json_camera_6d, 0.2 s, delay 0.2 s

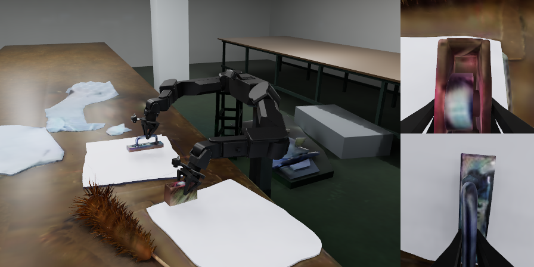R -279 16 1901, -21 95 21, -49 -29 82, 16. L -70 219 1417, -46 89 -1, -55 -28 79, 49. Base. Camera 787, 0 -94 -34
{"right": {"position": [-0.279, 0.016, 1.901], "rotation": [-0.842, -0.072, -0.535, -0.495, -0.291, 0.819], "gripper": 0.016}, "left": {"position": [-0.070, 0.219, 1.417], "rotation": [-0.694, -0.368, -0.619, -0.551, -0.282, 0.785], "gripper": 0.049}, "base": [0.000, 0.000, 0.000]}

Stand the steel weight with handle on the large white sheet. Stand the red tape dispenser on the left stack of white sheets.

{"right": {"position": [-0.270, 0.042, 1.888], "rotation": [-0.848, -0.059, -0.527, -0.491, -0.290, 0.822], "gripper": 0.000}, "left": {"position": [-0.056, 0.234, 1.417], "rotation": [-0.706, -0.358, -0.611, -0.539, -0.288, 0.791], "gripper": 0.009}, "base": [0.000, 0.000, 0.002]}
